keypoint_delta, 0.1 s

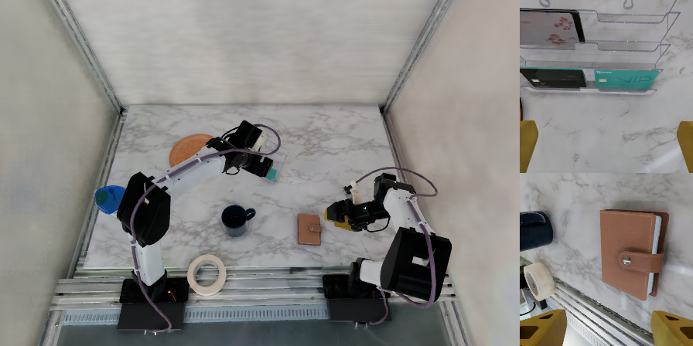R 245 864 347, -68 73 7, 73 69 -5, 54. L -4 823 544, 28 83 47, 87 -1 -49, 91. Camera 970, 2 86 51, 100 -2 0

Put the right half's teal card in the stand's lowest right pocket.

R500500500497497500503503499 L494507499499509482494509492
